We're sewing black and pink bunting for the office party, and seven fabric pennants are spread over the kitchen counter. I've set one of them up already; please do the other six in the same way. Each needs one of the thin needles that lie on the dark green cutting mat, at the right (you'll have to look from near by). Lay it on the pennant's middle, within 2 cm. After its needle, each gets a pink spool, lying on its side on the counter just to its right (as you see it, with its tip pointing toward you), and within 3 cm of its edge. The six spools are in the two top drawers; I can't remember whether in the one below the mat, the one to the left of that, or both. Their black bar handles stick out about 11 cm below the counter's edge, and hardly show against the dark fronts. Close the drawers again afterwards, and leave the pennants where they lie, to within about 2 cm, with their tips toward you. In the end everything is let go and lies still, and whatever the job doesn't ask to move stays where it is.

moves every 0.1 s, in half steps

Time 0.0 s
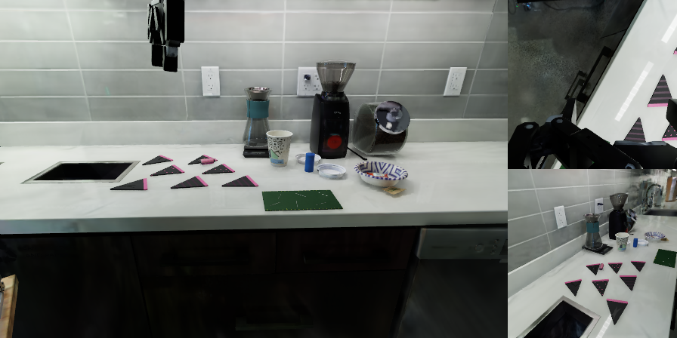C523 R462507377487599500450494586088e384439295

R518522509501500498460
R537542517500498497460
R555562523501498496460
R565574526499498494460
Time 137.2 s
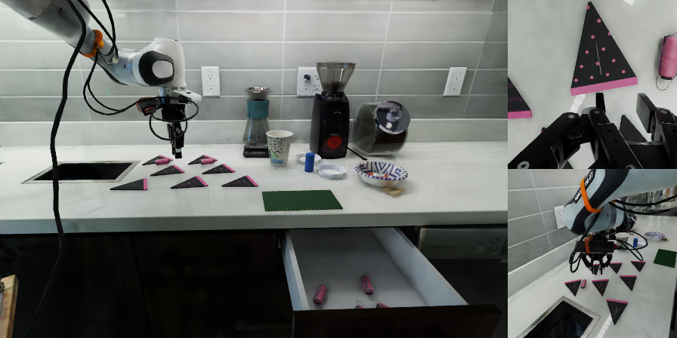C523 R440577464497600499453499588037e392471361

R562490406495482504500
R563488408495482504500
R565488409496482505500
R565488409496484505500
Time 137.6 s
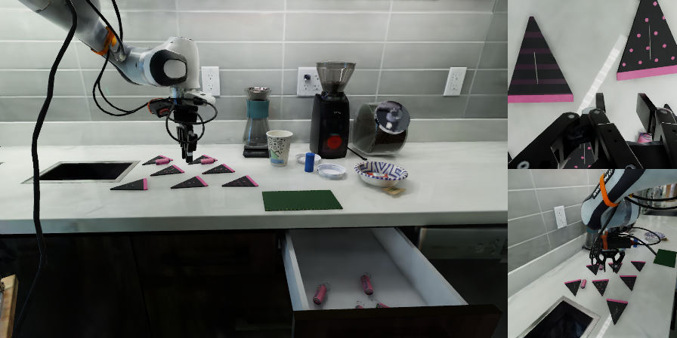C523 R451577454495600498449499586037e397468359

R565490409496484505500
R562490409496482505500
R559490410496482505500
R558490411496482505500
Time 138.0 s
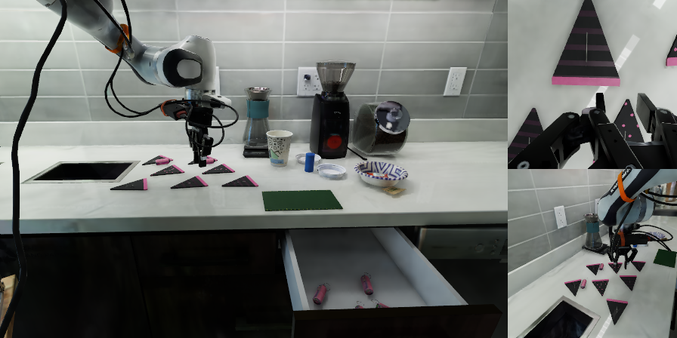C523 R463577444493600497445499583037e402466356

R558490411496482505500
R557490410496482505500
R557490410494484505500
R557488410494484505500
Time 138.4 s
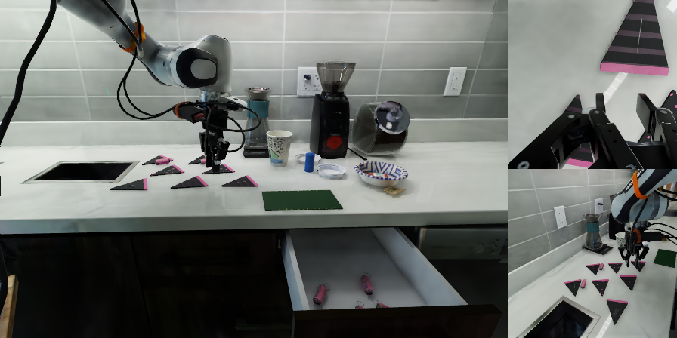C523 R474577435492600495441499581037e407465354

R557488413495482506500
R557488413496482505500
R559490414496482505500
R557490416495484506500
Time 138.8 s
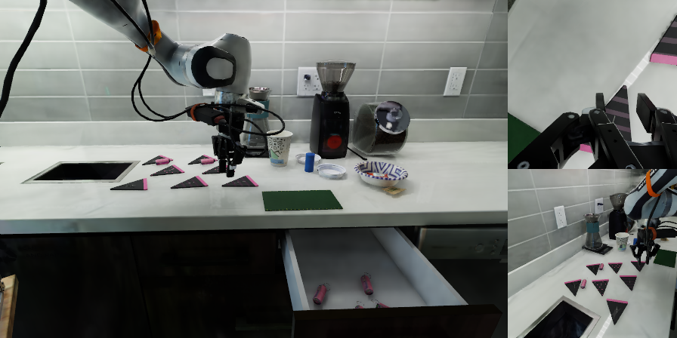C523 R485577425490599494437498578037e412465351

R555490416495484506500
R558488418495482506500
R560486422496482505500
R563486425496482505500
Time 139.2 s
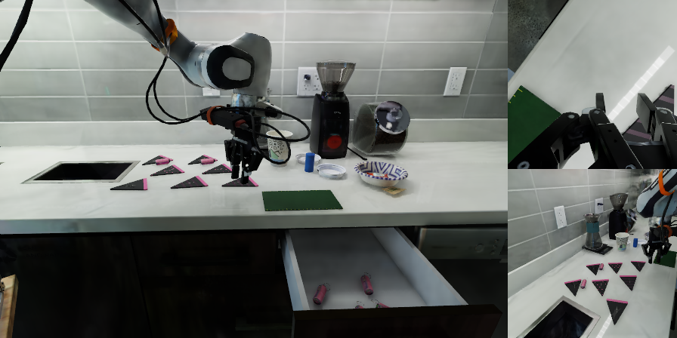C523 R494577416488599493434498575037e416465349

R563488428494482505500
R565490429494482505500
R567494430494482505500
R570498432494482505500
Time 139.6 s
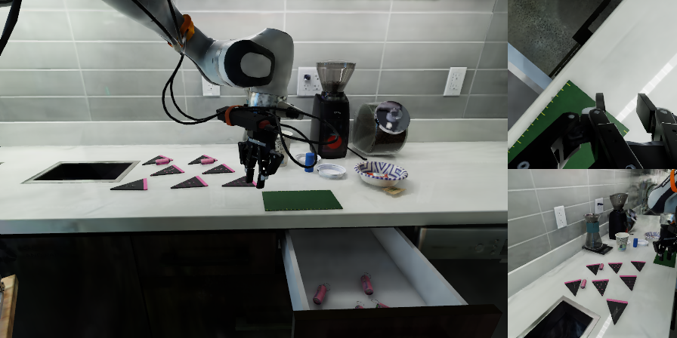C523 R505575404486599491430496572037e422466347

R571500433494482505500
R573502435494482505500
R573502435495482504500
R572500436495482504500
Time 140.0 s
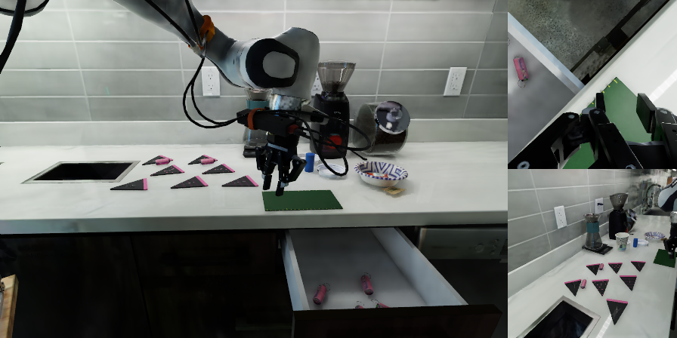C523 R516576395484598490427496568037e428469346

R572500436494482505500
R572498436494482505500
R574502437494482505500
R574506437494482505500
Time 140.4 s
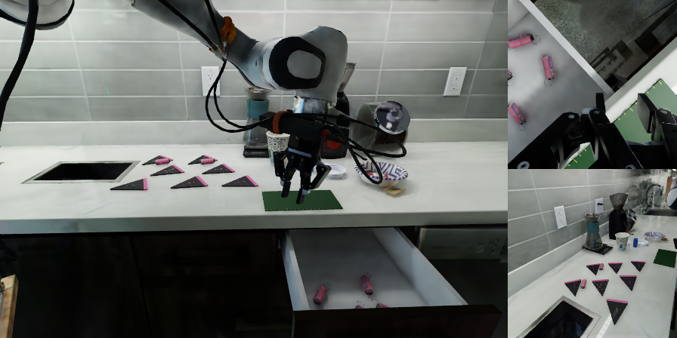C523 R527576385483598488424495565037e435473344

R572518439494482505500
R571528441494482505500
R565544446494482505500
R561556451492482504500
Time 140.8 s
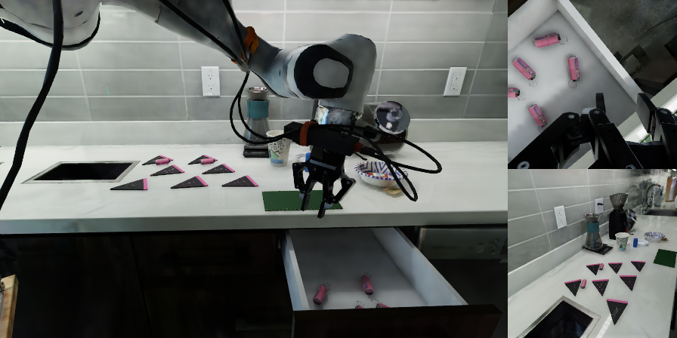C523 R537580377481597486421493561037e442480342

R552568459492482504500
R546576464492482504500
R537580467494482505500
R531582471494482505500
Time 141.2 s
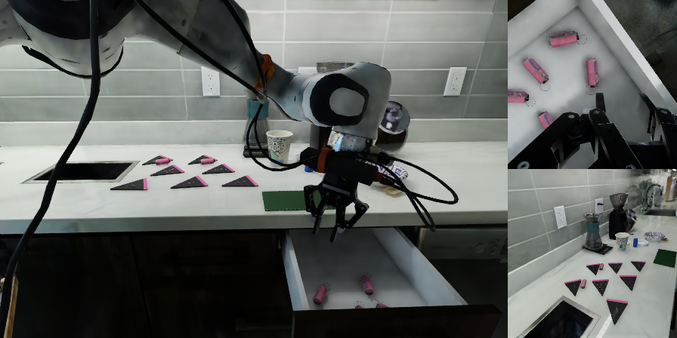C523 R542592371479596484419492558037e449490342

R523584472495482504500
R519586474496484502500
R514580478496486499500
R510572483497488498500
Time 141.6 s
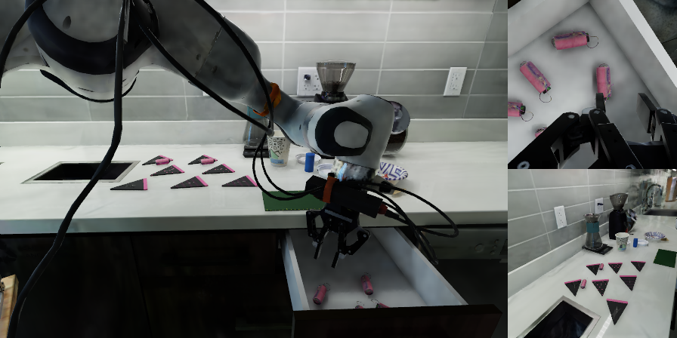C523 R543606368477596482417491556037e452497341

R508558486498490496500
R507534490498490496500
R504526491500490497500
R503522490500490497500
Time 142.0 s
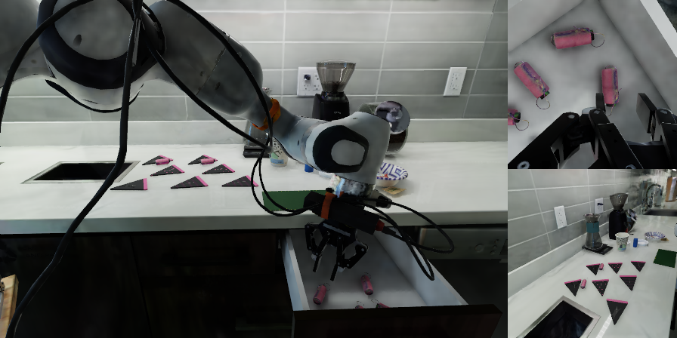C523 R543612367478596481417492555037e453501342

R503522490500492497500
R501522488498492499500
R498522489498492499500
R498520489498492499500
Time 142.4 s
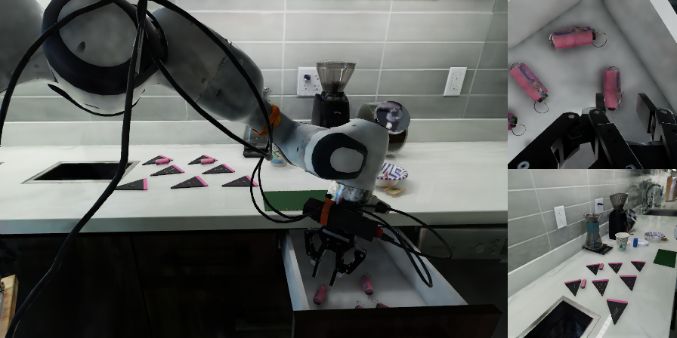C523 R543616366478596481417492555037e454503342

R500518490500492497500
R500518490500492497500
R500512490500492497500
R498506489498492499500
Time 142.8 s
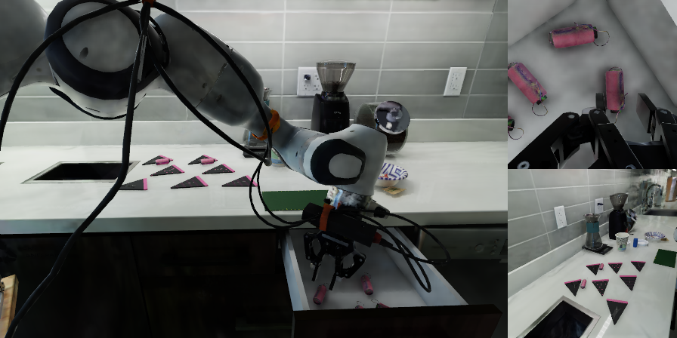C523 R543618366478596481417492555037e454504342

R499502492498492499500
R499500492500492500500
R499500492500492500500
R500500490498492499500
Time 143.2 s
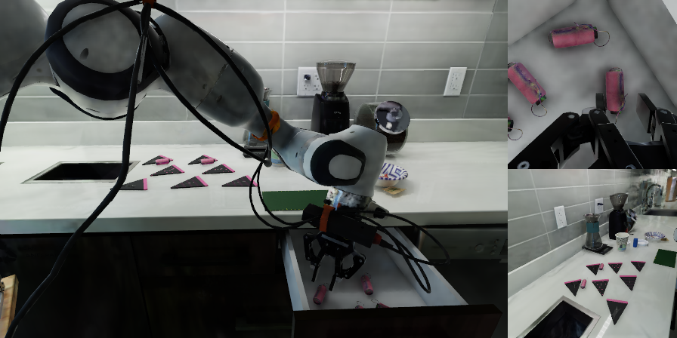C523 R543619366478596481416492554037e454504342

R500498490498494499500
R498498493
R497496498
R496494499
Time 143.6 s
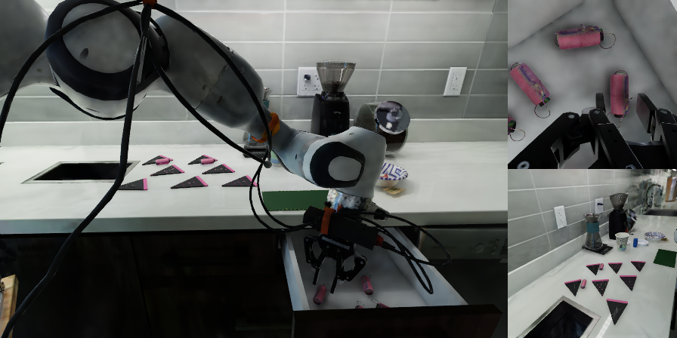C523 R543619365479596480415493552037e454504342

R496494499
R496492502
R496494502
R497496500
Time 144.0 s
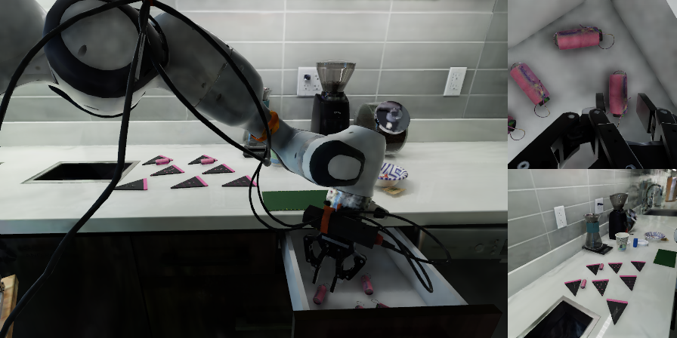C523 R543619365479596480415493552037e454503342

hold
hold
hold
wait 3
R497522498
